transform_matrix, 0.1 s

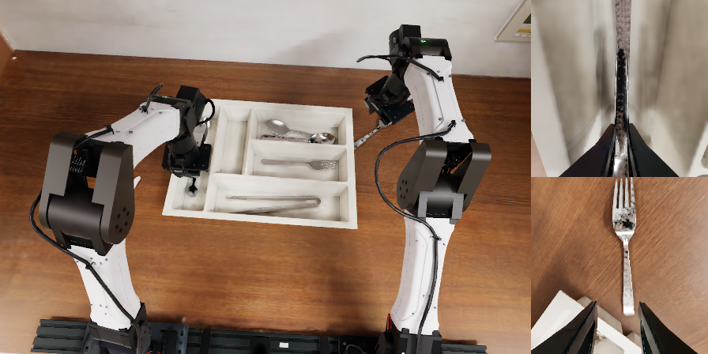R 525 -249 94, 16 1 -99, -78 -61 -13, 34. L 371 189 32, 1 -1 -100, 0 -100 1, 11. Camera -6 7 794, 45 1 -90, 6 -100 2
right matrix: 0.607 -0.778 0.164 0.525 -0.789 -0.614 0.008 -0.249 0.094 -0.134 -0.986 0.094; gripper: 0.034
left matrix: 1.000 -0.001 0.007 0.371 -0.001 -1.000 -0.011 0.189 0.007 0.011 -1.000 0.032; gripper: 0.011

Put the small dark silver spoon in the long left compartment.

right matrix: 0.634 -0.757 0.155 0.530 -0.768 -0.640 0.014 -0.261 0.089 -0.128 -0.988 0.079; gripper: 0.035
left matrix: 1.000 -0.009 -0.017 0.366 -0.009 -1.000 -0.005 0.189 -0.017 0.005 -1.000 0.022; gripper: 0.000
